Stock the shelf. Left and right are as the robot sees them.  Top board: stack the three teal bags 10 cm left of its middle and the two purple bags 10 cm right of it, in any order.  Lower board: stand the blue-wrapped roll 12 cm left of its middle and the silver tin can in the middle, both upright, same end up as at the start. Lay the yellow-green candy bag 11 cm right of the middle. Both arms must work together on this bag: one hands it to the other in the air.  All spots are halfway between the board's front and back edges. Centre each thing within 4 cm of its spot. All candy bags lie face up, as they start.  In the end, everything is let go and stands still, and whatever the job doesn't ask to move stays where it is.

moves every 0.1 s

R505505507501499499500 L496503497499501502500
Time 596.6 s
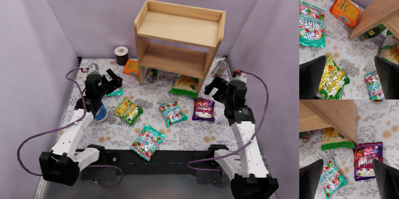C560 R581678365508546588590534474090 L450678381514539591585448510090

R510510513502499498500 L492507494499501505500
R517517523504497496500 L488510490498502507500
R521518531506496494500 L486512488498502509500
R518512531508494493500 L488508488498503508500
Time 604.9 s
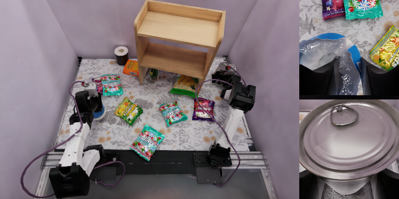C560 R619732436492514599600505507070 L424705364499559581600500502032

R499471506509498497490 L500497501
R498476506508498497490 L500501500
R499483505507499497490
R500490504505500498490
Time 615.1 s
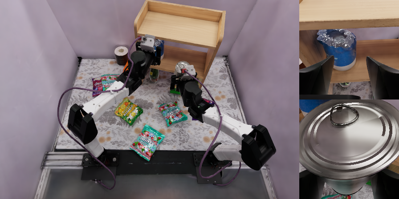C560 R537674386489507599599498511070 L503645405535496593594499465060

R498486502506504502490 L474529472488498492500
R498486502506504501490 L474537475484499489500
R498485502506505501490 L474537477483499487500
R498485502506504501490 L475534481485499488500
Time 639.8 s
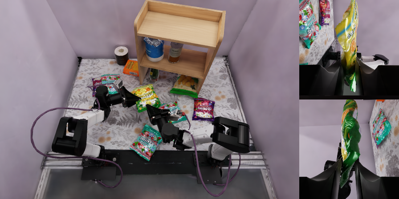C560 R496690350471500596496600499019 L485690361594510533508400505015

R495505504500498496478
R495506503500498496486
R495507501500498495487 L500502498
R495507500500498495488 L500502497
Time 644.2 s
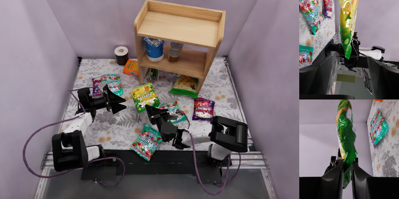C560 R495692351470501595500600499011 L466688353594510533508400505064

hold
hold
hold
hold
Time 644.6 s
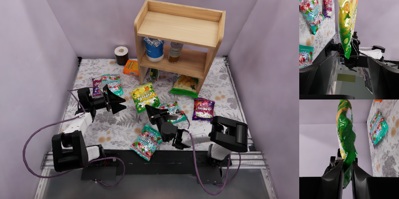C560 R495692351470501595500600499011 L466688353594510533509400505064

R506496501500501500490 L499502506497498501500
R512493501500503500490 L498504511495496502500
R520488501501505500490 L495508520490492504500
R526486501501507500490 L493515528485488506500
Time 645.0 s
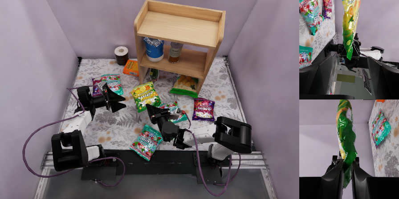C560 R496688350471500596498600499011 L465687356593511534510401507064

R532490501500509499490 L490521535480484508506
R535496502500510496490 L488524537478482510506
R536499503499510494490 L485526537476481511507
R536500503499510493490 L484527536476481512500
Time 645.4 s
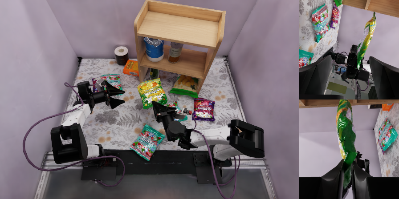C560 R504681350478498597494600501011 L463689366587525543515404525071

R536501503499510493490 L482528535475482513500
R536502503499510492491 L481529534475482513500
R535505503499511491491 L480529532475482514505
R535505503499511491491 L479530530475482514505
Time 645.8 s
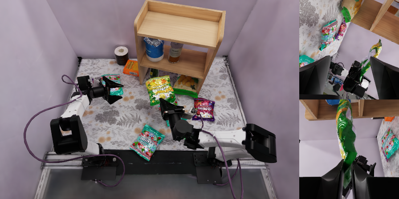C560 R513676351485497599492600502011 L459693375578540548519411542073

R534506503498511491491 L479530528474482514506
R534506503498510490491 L479529527473482513500
R534505503498510490491 L478529526473482513500
R533506503498510490491 L478529525473482513500
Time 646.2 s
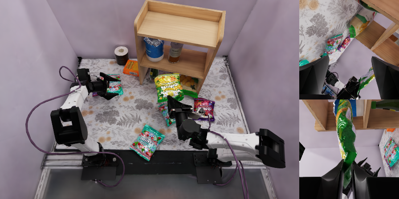C560 R523670351494496600491600504011 L452697386563560549522425563079

R533508504498510489491 L478530523473482513505
R532510504497511489491 L478530521473482513505
R531510505497511489491 L480531520473482514505
R530509506496511489491 L480530519473482514500
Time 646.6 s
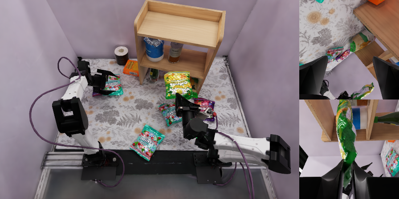C560 R533667352504495600492600505011 L446701395549575544519441579084

R529508509496511489491 L481531517473482514500
R529507512496511490491 L480531515473481514500
R521509524496511491491 L481531511475482513500
R513510535495511492491 L483529508476483513500
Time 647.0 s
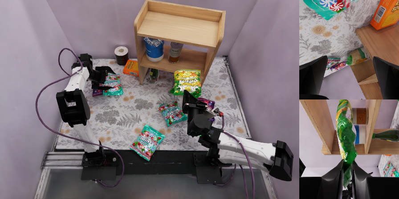C560 R542666355515497599495600504011 L441705402537586536514457589084

R506512542494509494491 L485527505478485512500
R498516545494506495491 L485526504479485512500
R496517544494504497491 L486527503480486512500
R498514543495505500491 L486527502480486511500
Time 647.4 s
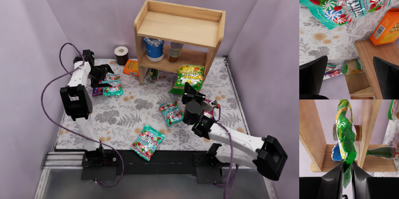C560 R546670370529502596502600498011 L437709407525593526506472596084

R500509544496504502491 L486527502481486512500
R502509545497504502491 L486527501481485512500
R505511544497503502491 L486527500481486512500
R506513541497501501491 L485528499480485513500
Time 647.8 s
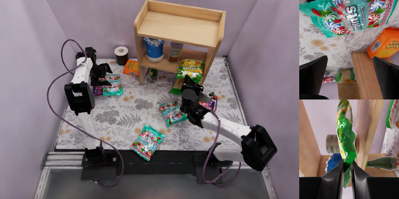C560 R549673384536506593501600493011 L434713412516597517497483598084

R505511537498499502491 L485529497480485513500
R503507529499498503491 L487527493481486512500
R500507523501497503491 L489525489483488511500
R498509518502497502491 L490521488485490510500
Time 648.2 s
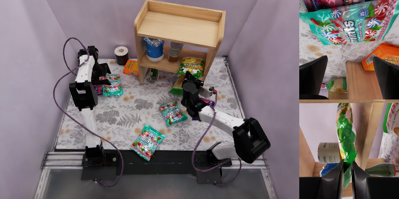C560 R552677392536509593500600490011 L431717414508599509488492599084

R499510515502498502491 L491519488487492510500
R499508511 L493517489489494508500
R499504507502499501536 L495516489490495507500
R499501504502499501536 L497515489492496506500
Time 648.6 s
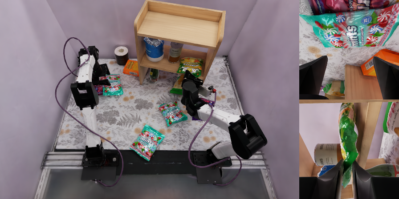C560 R551678395535509593498600491029 L429718414505600505484496599084

R499502503501499501531 L497514491493497506500
R500505502 L498514491493498506500
R500506502 L497514491493498506500
R500506502 L498513492493498505500
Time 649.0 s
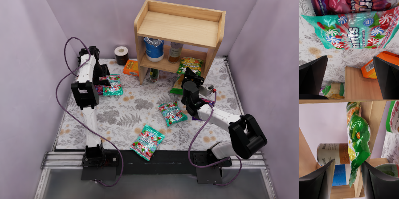C560 R551677395535508594497600493046 L429719413503600503483498599084

R500506502 L498512494495498504500
R500510501 L497507496497499502500
R500511500 L498501498
R500513499
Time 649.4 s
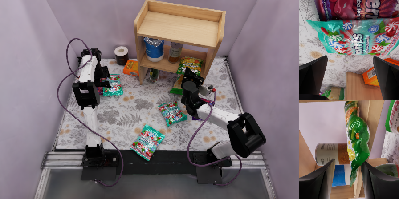C560 R551678396534508594497600493046 L429722412500600498482501598084

R501514498
R501514496499500499516 L500497501
R500515495498500498516 L500496501
R500515495498500498514 L500496502
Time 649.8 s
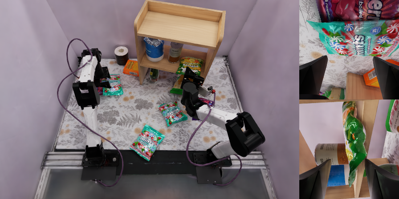C560 R551679396534506594496600495061 L429722411500600498482502598084

R500516495497500498500 L500496502
R501514496497501498500 L500496502
R501513496497501497500 L500496502
R501512497497501497500 L500496502
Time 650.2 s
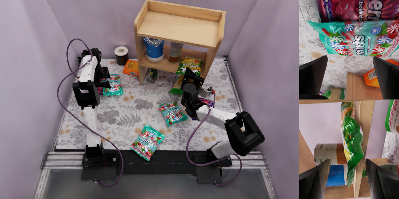C560 R551680396534506594496600495064 L429722411500600498482502598084

R501512496496501497500 L500496502
R501513496496501497500 L500496501
R501513496496501497500 L500496501
R501512496496501497500 L501496501
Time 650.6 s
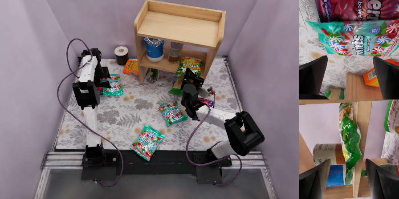C560 R551681395534506594496600495064 L429722411500600498482502598084

R501509497497501497500 L501496501
R500506498497501498500 L501497500
R500504499 L501497500
R500503500 L501497500
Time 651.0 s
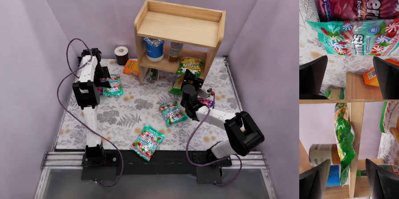C560 R552683394535508593498600492064 L429722412500600499482501598084

L501498500
hold
R500498501
R500497501
R500497501
R500497501
R500497501
R500497501
R500497501
R500497501
R500497501
R499497501
R500497501
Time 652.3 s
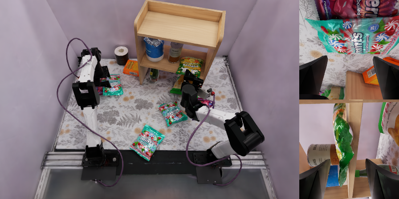C560 R552684394536509593498600491064 L429721412500600499482501598084

R500498500
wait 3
R504500498501503500500
R509501497501507500500
R509510498501507500500
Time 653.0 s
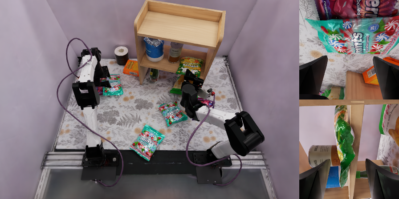C560 R553683394538508592498600492064 L429721412500600499482501598084

R507519500500506500500
R504524502500503500500
R504526501
R506518505
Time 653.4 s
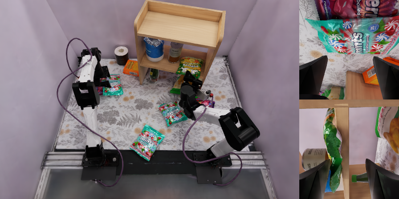C560 R553688396540508591498600492064 L429721412500600499482501598084

R508513510
R510512517
R511512523
R510512527497500498500
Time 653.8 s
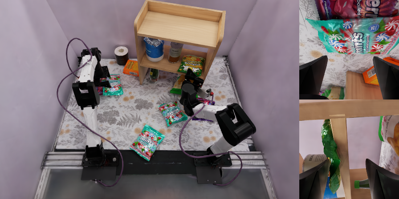C560 R556688401542506590495600496064 L429721412500600499482501598084

R508512528496499497500
R506512525496498497500
R505512521496497497500
R502511513495497497510
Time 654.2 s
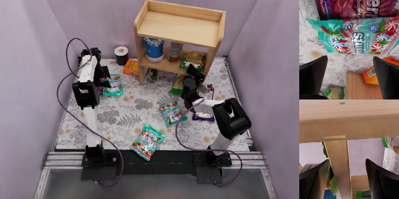C560 R559688409543506590494600496065 L429721412500600499482501598084

R500508507495497496510
R498501502495498496521
R498493500496498497515
R498486498497498497512
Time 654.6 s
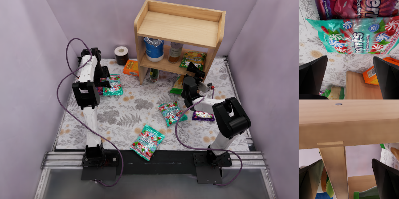C560 R559689410543509590496600492088 L429721412500600499482501598084

R497478495499498498500
R496476489
R495479485
R493486478
